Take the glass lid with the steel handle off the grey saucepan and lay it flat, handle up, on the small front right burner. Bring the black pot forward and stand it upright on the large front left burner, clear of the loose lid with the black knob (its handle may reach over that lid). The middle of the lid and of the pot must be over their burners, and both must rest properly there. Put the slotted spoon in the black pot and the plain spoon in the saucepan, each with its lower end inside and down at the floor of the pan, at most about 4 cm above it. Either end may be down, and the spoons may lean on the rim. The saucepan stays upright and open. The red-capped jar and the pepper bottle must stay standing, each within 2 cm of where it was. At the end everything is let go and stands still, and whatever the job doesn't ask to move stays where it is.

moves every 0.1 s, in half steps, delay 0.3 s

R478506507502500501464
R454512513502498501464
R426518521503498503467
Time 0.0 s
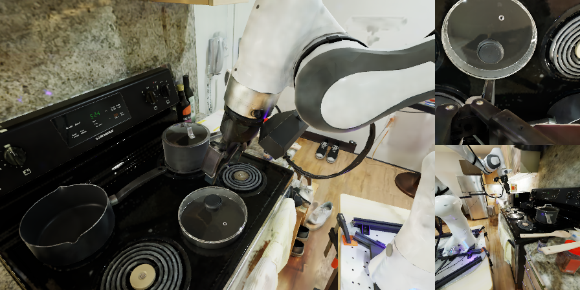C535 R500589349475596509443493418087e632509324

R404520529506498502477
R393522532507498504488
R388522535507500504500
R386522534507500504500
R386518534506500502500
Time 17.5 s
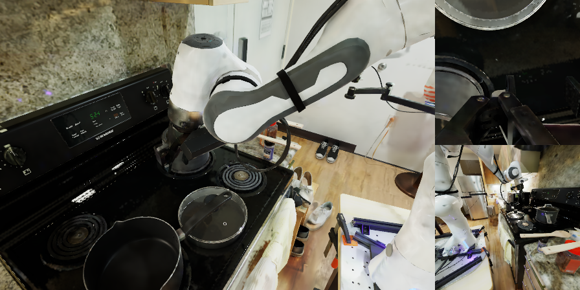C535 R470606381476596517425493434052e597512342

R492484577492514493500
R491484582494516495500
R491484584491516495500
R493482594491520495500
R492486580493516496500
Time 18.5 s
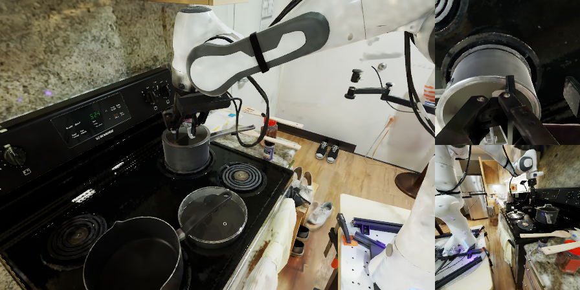C535 R473600408486598512412493453052e590516351

R488486590492518493500
R490484594491520495500
R488486585493518496500
R488488579494516498500
R487490568495514496500
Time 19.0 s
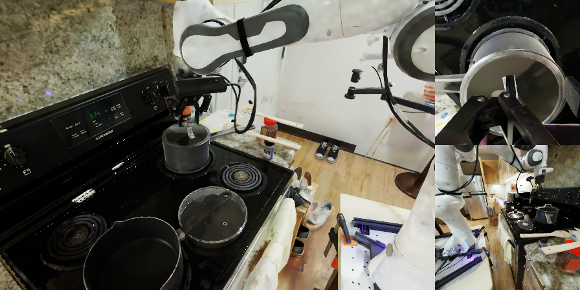C535 R475596424492599507407495464052e584521358

R488490561497514497500
R487492555497514497500
R487494549497512497500
R488496542498512499500
R489496538498510499500
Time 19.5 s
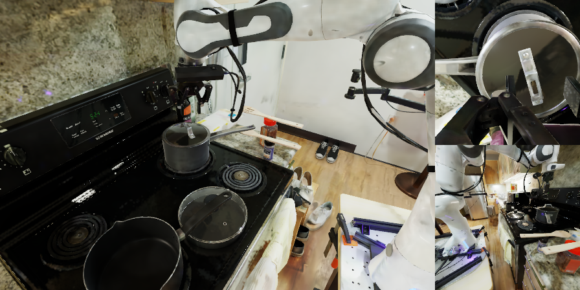C535 R475594433494600504405496470052e580526363

R488496535501510498500
R490496533501510498500
R490496533501512498500
R491498529501510498500
R492500525500508500500
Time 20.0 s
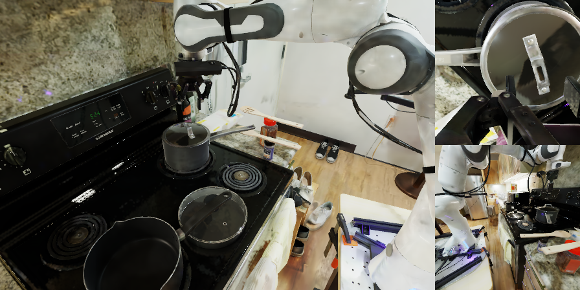C535 R475593438496600503404496473052e577530367

R492502519500508500500
R493502515500506500500
R494500513503506500500
R492500512503506500500
R494500510503506500500
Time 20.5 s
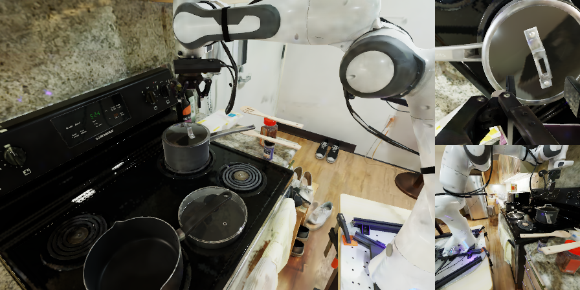C535 R475593440496600502403497475052e575532369

R495502506
R496502502
hold
hold
hold
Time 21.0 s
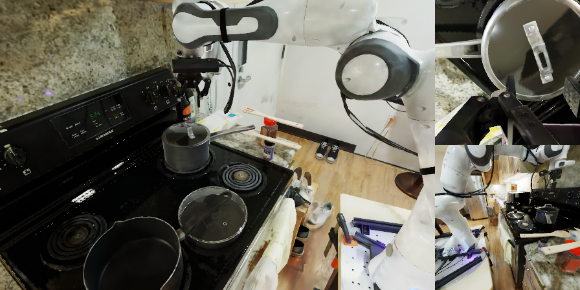C535 R474593441496600503403497477052e574533369

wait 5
R498506499498490499500
R494514498497482497500
R487526497498466496500
R477536499497452495500
R472550499497444495500
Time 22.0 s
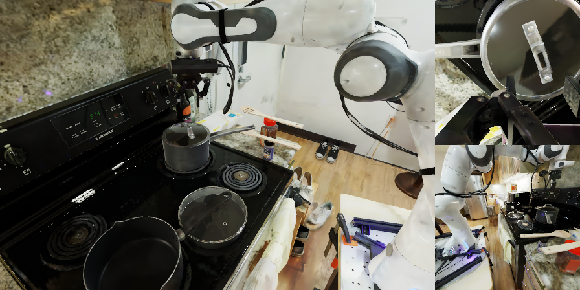C535 R474593441497600503403498476052e573535369

R470558504497442495500
R477564509498456496500
R485562511500472497500
R493552515501482498500
R494542516504488501500
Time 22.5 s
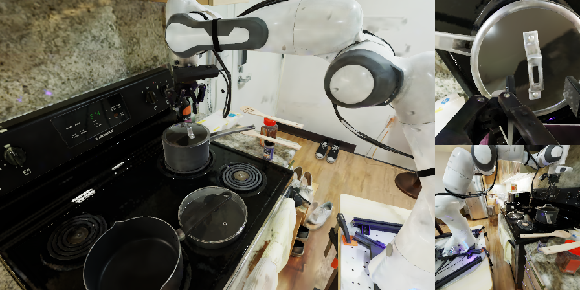C535 R470603439500600498414499449052e570539371

R493532518506490502500
R494528516506492502500
R495526515506492502500
R497526513506492502500
R497528513506492502500
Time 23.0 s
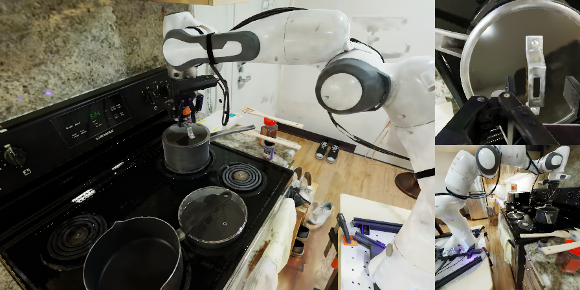C535 R470610439502600497416500446052e568543373

R498528511506492502500
R498522511506492502500
R498516511506494502500
R500512513506494502500
R500508513507494504500
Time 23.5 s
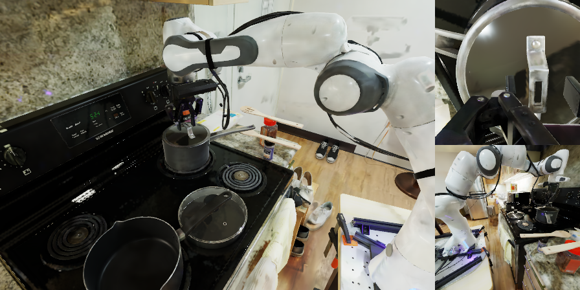C535 R470613439502600497416500445052e567543373

R500508513507494504500
R501508511506494502500
R503504505504494501500
R504500501
R506496500
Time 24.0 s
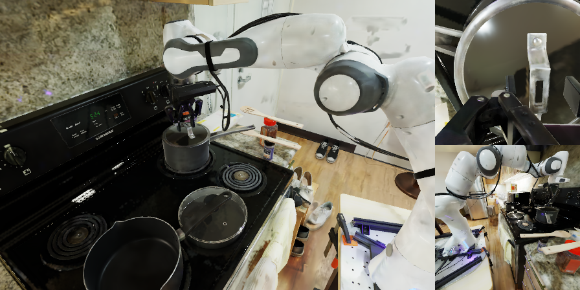C535 R469615440501600499417500444052e568543373

R504494498
R504494498
hold
hold
hold
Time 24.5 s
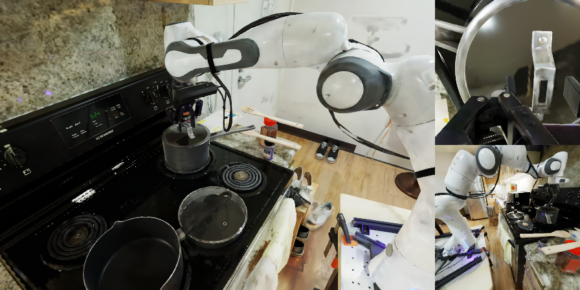C535 R469614440501600500418500442052e568542373

hold
hold
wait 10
R494502500500500500460
R494502500500500500460
R494500500500500500460
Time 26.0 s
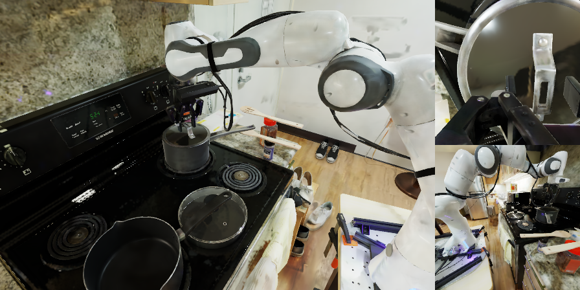C535 R470614440501600500418501442052e569541373

R494500500500500500462
R496474499500500500472
R498452499500500500482
R523440485500500500482
R549432471500500500482
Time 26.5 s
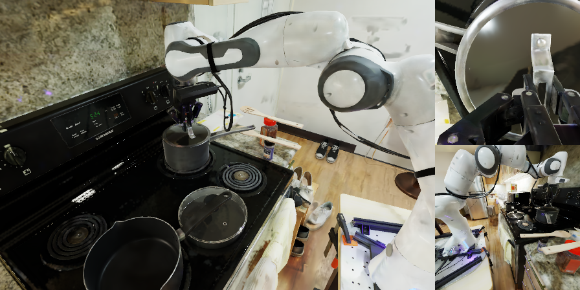C535 R470615440501600500418501442019e569541372

R567436462
R590448448
R603462441
R606476438
R611484435
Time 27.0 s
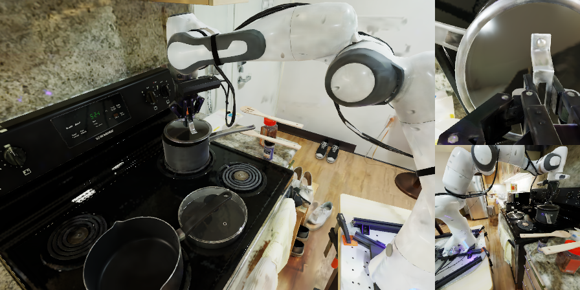C535 R475607438501600501418501443019e574534369

R614486432
R613486433
R614484432
R612484431
R608484432
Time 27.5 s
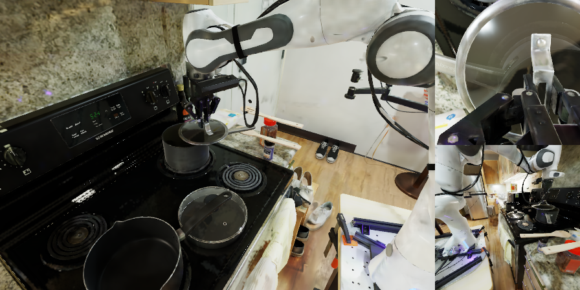C535 R489606431502600501418502442018e585522362

R608488432
R607490434498500506490
R604494437498500506490
R589518445496502507490
R574540450496502507490
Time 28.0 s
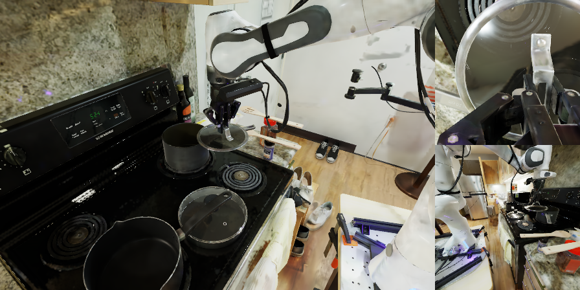C535 R506607422504600501419503442018e598514352

R561554457496502507490
R540570469498502506490
R524574478498502506490
R515572486499502507490
R507550492498502506490
